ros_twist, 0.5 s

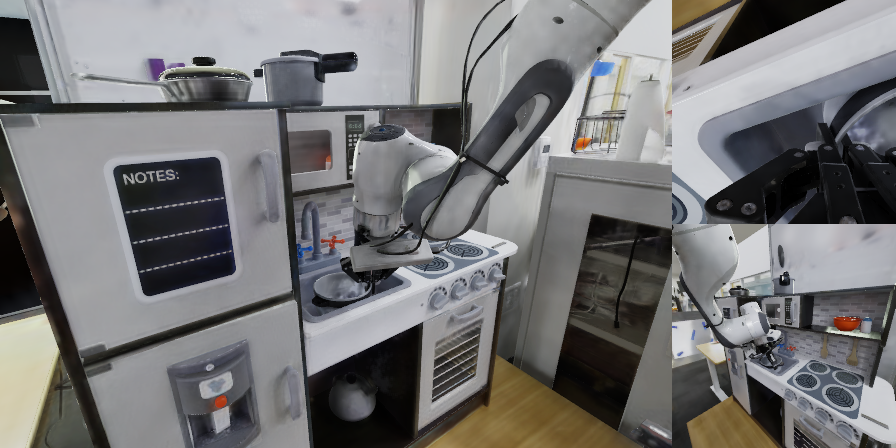R 648 -59 -4, 28 -14 -95, 42 91 -1, 6. Camera 157 332 342, 80 -51 -30, -55 -84 -4

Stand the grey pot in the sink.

twist: {linear: {x: 0.000, y: 0.000, z: -0.023}, angular: {x: 0.00, y: 0.00, z: 0.00}}
gripper: {position: 0.000}
